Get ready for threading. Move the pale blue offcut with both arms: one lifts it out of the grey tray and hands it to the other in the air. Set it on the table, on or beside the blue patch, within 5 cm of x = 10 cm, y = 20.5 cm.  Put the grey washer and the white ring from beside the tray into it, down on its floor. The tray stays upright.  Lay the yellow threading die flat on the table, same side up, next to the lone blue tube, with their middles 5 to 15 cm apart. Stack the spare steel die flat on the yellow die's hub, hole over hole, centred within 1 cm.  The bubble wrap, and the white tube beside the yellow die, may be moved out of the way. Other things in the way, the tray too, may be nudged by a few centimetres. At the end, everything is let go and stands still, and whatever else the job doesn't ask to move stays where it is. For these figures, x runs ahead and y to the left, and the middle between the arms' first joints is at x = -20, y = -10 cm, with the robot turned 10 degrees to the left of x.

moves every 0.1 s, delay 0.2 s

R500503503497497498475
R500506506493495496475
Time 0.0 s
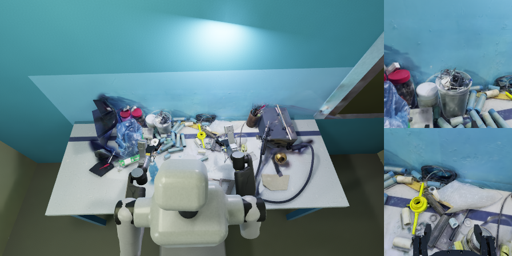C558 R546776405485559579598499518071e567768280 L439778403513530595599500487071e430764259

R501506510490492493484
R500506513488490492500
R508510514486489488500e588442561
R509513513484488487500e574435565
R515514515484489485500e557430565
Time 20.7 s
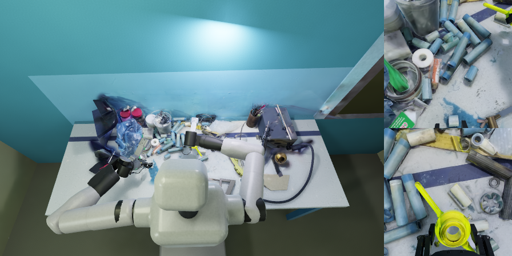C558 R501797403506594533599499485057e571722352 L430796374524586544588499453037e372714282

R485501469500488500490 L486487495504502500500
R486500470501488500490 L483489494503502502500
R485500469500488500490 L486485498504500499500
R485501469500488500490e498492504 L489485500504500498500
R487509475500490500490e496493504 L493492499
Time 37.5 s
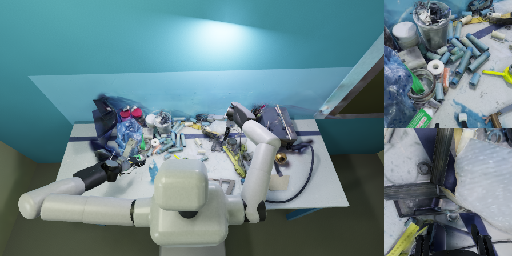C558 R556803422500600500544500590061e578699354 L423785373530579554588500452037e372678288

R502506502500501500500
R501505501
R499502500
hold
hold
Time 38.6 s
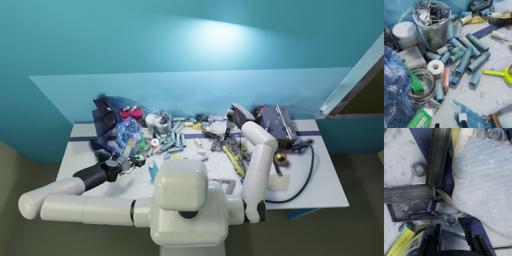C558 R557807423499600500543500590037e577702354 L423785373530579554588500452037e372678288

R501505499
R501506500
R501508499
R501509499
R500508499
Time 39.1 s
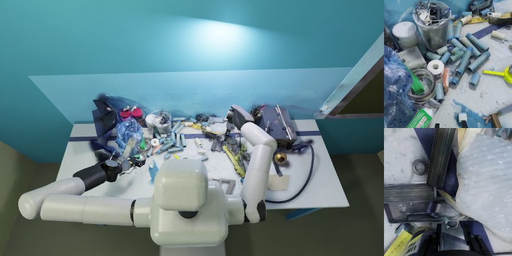C558 R557810422500600500540500592035e576704354 L423785373530579554588500452037e372678288

R500508499
R500505500
R500504500
R500503500
R500504499
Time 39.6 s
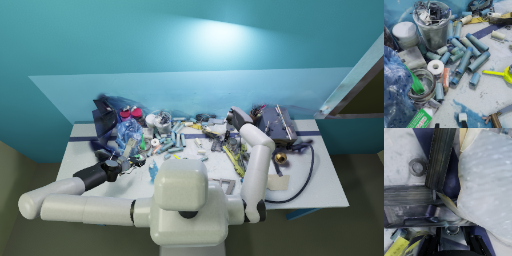C558 R557813422500600500540500592035e575706355 L423785373530579554588500452037e372678288

R500503499
R500503500
R500504500
R500505499
R500500500
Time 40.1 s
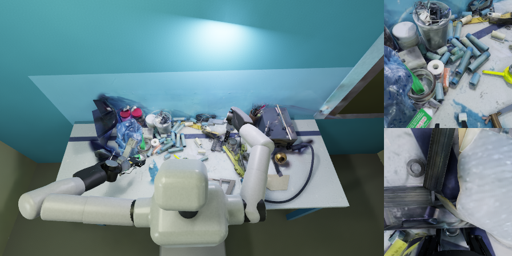C558 R557814422500600501540499592035e575707355 L423785373530579554588500452037e372678288

R500500500
hold
hold
hold
hold
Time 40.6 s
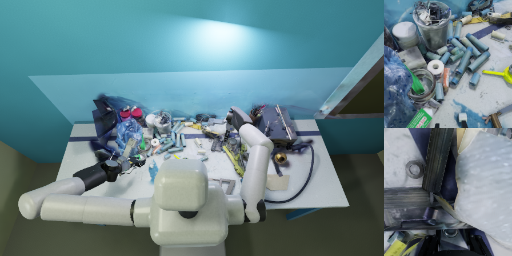C558 R557814423500600500540500592035e574707355 L423785373530579554588500452037e372678288

R501500500500500500466
R500500500500500500466
R500500500500500500479
R501500500500500500479
R500500500500500500479
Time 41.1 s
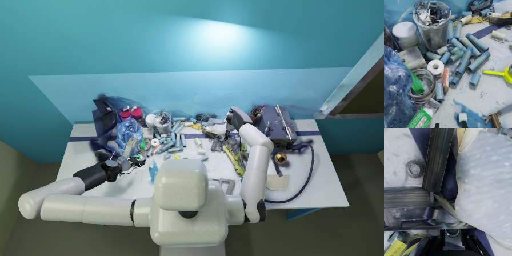C558 R557814423500600500540500592023e574707355 L423785373530579554588500452037e372678288

R500491500
R500482500
R491479501501503500490
R482481500501506500490
R480489499500504501490
R486495501500502501490
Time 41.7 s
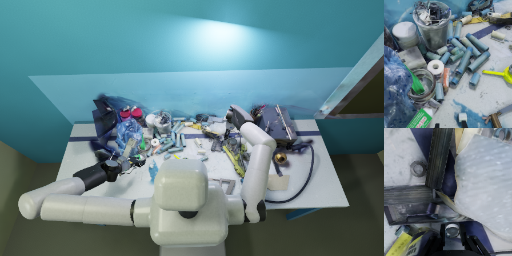C558 R555808422501600500543499590023e575704355 L423785373530579554588500452037e372678288

R490499500500502500490
R491499500500502500490
R491500499500502500490
R491500499500502500490
R493500499
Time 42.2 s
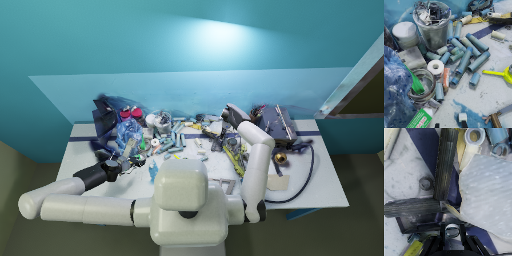C558 R550806422501600500547499588023e574702355 L423785373530579554588500452037e372678288

R496500499
R498500500
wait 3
R499503499500501501490
R499506499
R501508499500502500490
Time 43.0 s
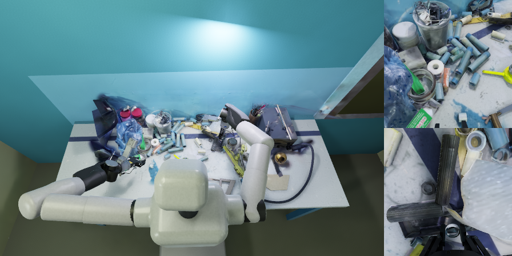C558 R548807422500600500548500588023e573703355 L423785373530579554588500452037e372678288

R501507500
R500507499
R500507500
R499507500
R499507501
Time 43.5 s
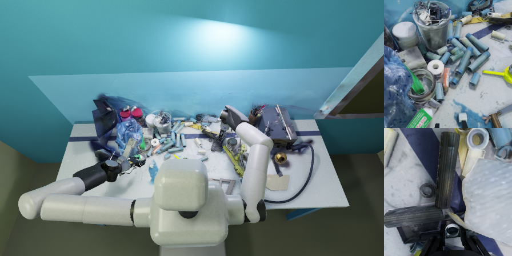C558 R548810422500600500550500587023e573705355 L423785373530579554588500452037e372678288

R499506500
R500505500
R500503501
R500503500
R500504500
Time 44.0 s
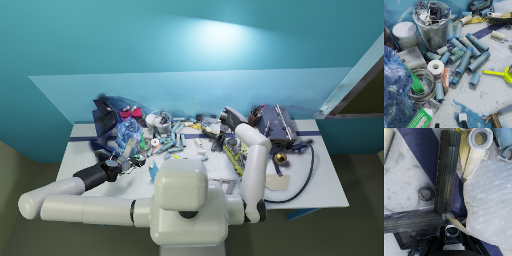C558 R548813422500600500550500587023e572707356 L423785373530579554588500452037e372678288

R500500500
R500500500
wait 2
R500500500500500500514
R500500500500500500509
R500500500500500500506
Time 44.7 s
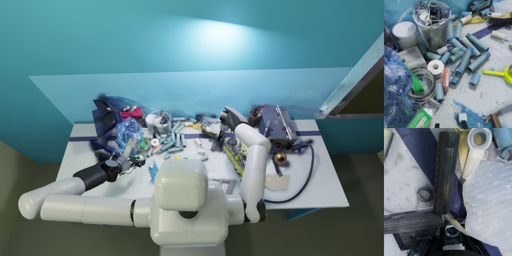C558 R548813422500600500550500586023e571707356 L423785373530579554588500452037e372678288

hold
R500487500
R500474500
R495471500502496503500
R490476498502492506500
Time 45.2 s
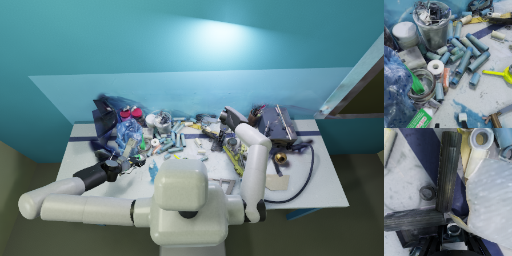C558 R547810421500600500550500587031e573706355 L423785373530579554588500452037e372678288

R485487495502488509500
R483495495504485511500
R483500492503485511500
R485500492503487510500
R490500495502492506500
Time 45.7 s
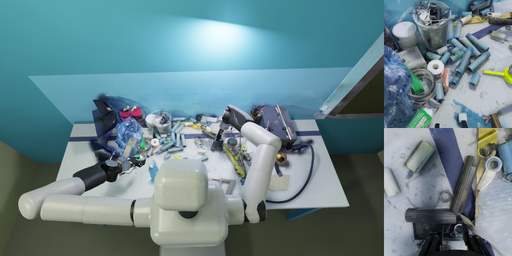C558 R540803419486599503531502595031e580700353 L423785373530579554588500452037e372678288

R492501495501493505500
R490501496501492505500
R492502495501493505500
R493501496501494504500e505507497
R496500497500496503500
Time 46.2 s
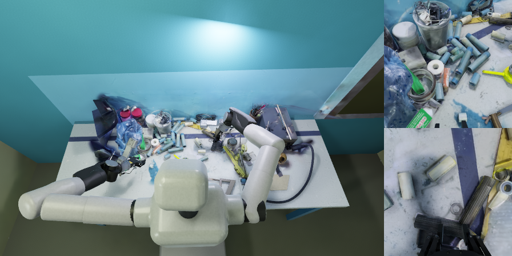C558 R534803417474596503515501599031e583701352 L423785373530579554588500452037e372678288

R494500497500497504500
R495501498501496504500
R495501498501495504500
R497500498501497502500
R500500500
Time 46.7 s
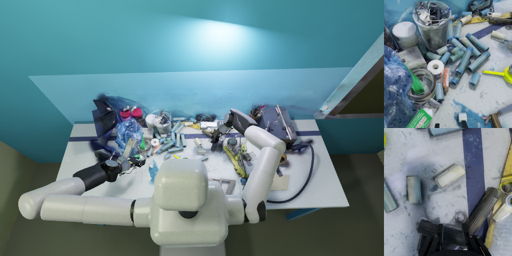C558 R531804415467594502506500600031e585703351 L423785373530579554588500452037e372678288

hold
hold
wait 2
R498501501500504500500
R496503502500508500500
R493506500500512501500
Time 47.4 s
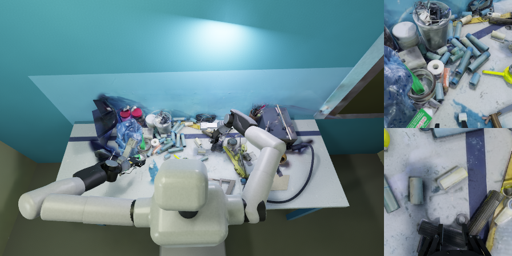C558 R531804415466594502505499600031e585703350 L423785373530579554588500452037e372678288

R493507499499515501500
R493508498499515500500
R493508499500514500500
R494512497499508501500
R497515497499503501500
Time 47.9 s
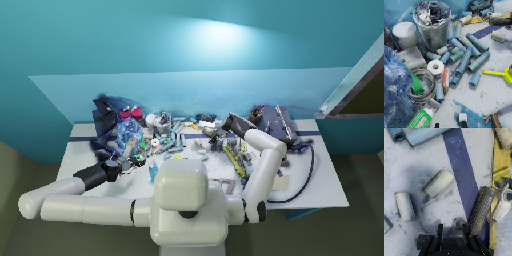C558 R528807417468594511529499596031e586706349 L423785373530579554588500452037e372678288

R499513499
R498508500
R498505500
R499504500
R498502499
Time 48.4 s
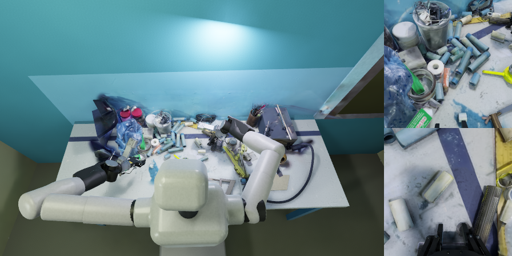C558 R527812416468594512534499594031e586709349 L423785373530579554588500452037e372678288

R497501498
R495501493
R493500489
R492500487
R492500488
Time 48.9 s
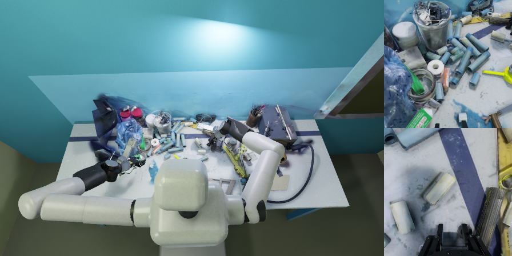C558 R526813415468594513534499594031e586709349 L423785373530579554588500452037e372678288

R495497493e505504497
R499494498e504502497
R501494501499499497500
R502496503498497493500
R501494507497495489500
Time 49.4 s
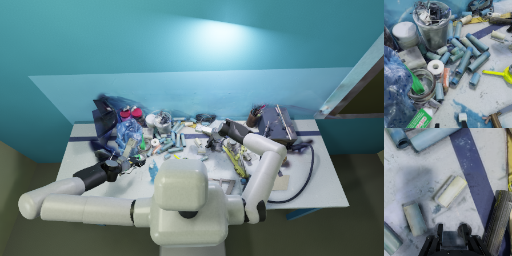C558 R524812411469594512534500594031e587709348 L423785373530579554588500452037e372678288

R503493509497494486500
R503492511497493486500
R503493510497493485500
R503494510498495487500
R501494508498496491500
